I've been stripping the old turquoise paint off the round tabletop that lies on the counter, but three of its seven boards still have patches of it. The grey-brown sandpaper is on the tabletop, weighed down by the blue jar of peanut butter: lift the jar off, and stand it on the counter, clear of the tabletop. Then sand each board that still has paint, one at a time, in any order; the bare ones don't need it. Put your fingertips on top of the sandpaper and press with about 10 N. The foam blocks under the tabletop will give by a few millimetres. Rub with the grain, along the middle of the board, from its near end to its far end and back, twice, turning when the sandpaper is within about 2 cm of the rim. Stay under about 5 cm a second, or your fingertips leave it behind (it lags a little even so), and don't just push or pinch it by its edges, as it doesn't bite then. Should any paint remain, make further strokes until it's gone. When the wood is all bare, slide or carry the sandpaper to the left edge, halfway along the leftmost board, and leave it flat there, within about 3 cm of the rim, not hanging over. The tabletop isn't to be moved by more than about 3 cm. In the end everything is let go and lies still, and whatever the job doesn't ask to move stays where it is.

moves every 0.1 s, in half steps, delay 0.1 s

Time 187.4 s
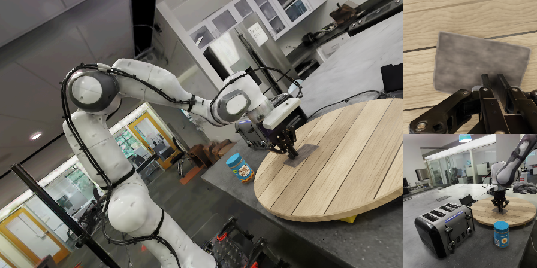C508 R530592426501600496405500468015e439454406

R446510462494504506500
R446510462494504506500
R447510464496504505500
R447510464496504505500
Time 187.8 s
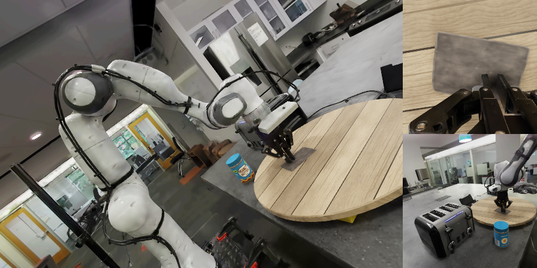C508 R525592423501600496405499469015e436453404

R447508464496504505500
R447508464496504505500
R450508464496504505500
R447508464494506506500
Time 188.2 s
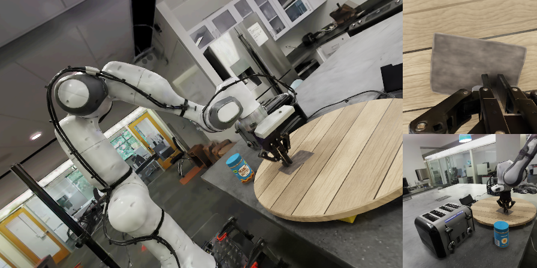C508 R521592421501600496405500470015e433452403

R447510464494506506500
R447508464494506506500
R446508462494504506500
R446510462496504505500
